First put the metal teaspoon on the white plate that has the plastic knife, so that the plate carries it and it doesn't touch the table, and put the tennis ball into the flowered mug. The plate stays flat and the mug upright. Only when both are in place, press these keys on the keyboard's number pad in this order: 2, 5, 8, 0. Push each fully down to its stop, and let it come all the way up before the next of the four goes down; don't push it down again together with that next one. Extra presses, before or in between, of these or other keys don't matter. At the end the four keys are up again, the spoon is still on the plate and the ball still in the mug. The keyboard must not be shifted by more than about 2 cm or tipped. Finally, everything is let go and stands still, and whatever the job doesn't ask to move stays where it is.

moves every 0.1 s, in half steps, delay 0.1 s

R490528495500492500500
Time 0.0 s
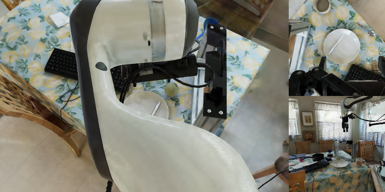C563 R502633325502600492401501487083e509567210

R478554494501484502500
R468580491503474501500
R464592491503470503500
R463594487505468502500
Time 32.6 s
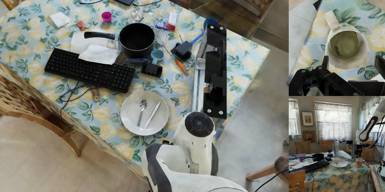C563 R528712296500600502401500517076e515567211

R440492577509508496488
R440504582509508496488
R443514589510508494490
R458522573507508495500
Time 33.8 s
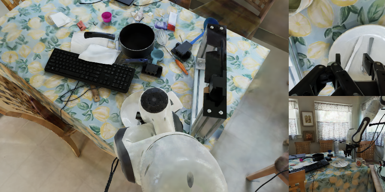C563 R507710326505598518403501522037e508568229

R454530578509506494486
R451530582511506496486
R443530591513506495489
R450530575509504496500
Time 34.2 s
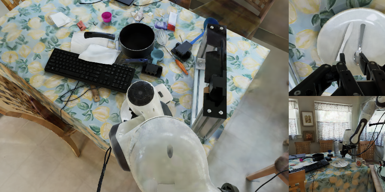C563 R501710334508597522403502524025e505570236

R448532576509504496487
R448534581511504496487
R443532591513506495486
R453532577511504496494
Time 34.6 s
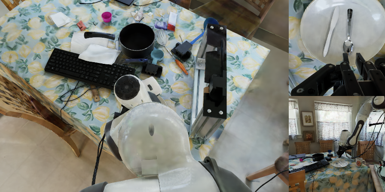C563 R493711345510596528403503526012e501573244

R452534579511504496491
R449534583511504496491
R445534590513504495493
R453534577511504496500
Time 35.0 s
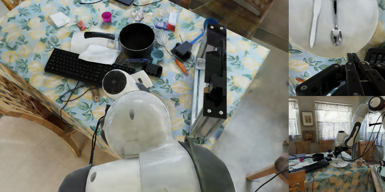C563 R487712355512594533404503527000e496576251

R451536577511504496500
R448536581513504495500
R443534589513504495500
R451534577511502496500
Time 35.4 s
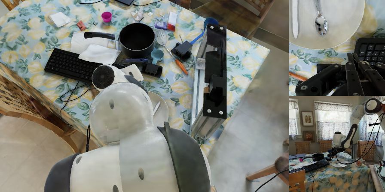C563 R480713365514592537404503529000e491580257

R449540578511502496500
R453546577512502493500
R455548576512504493500
R455548571512502493500
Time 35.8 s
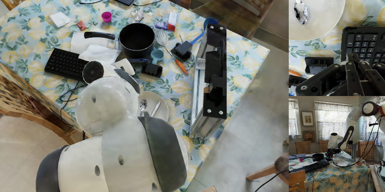C563 R473714375516589542405503531000e485586262

R466544554509502494500
R474548543507500495500
R482550531
R486552525
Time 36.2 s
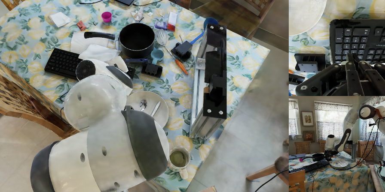C563 R469717382518588545405503532000e479591266

R485550521
R484548519
R483546517
R483546517
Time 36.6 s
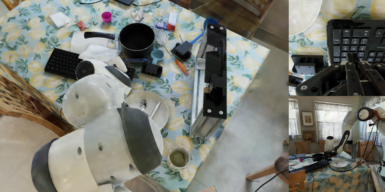C563 R468721384519587545405504532000e478594269

R482546516504500500500
R482544514
R485538510
R486532508
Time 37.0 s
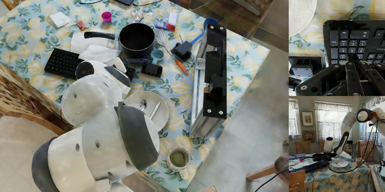C563 R468723385519587545405504532000e476596270

R490528506
R490526506
R491526504
R491526504
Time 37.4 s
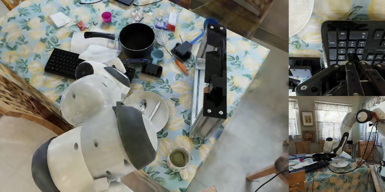C563 R467724386519587546405504532000e475598271

R494520502
R497510503
hold
R501494502
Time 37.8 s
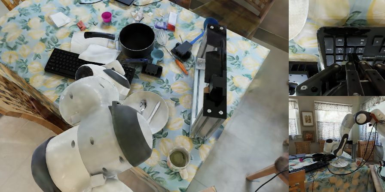C563 R466728386519586547405504532000e474600272

R502492499
R501494497
R500496496
R500496496
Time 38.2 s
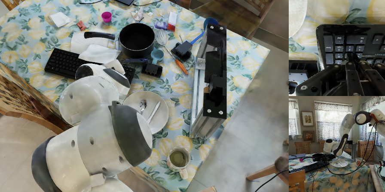C563 R466727387519586547405504532000e474600272

R500496496
R500496496
R500496496
R500496496
R500498496
R502498495
R502500495
R502500493
R502500493
R502500495
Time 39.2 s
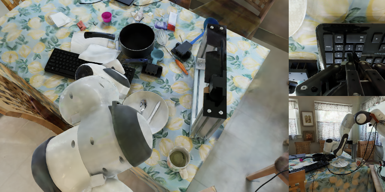C563 R466727387519586547405504532000e474600272

R500500496
hold
hold
hold
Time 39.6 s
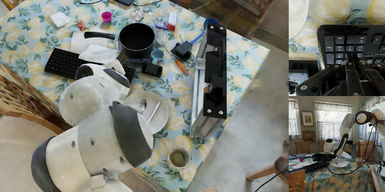C563 R466727386519586547405503532000e474600272

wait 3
R504506505
R503512507
R504512509
R501516508
R501522508
